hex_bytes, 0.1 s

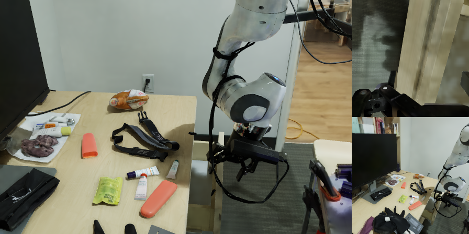R 146 736 878, -34 94 -2, -94 -34 -4, 88. Camera 631, 0 51 86, 100 0 0

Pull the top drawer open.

8057E184083D7FC813001
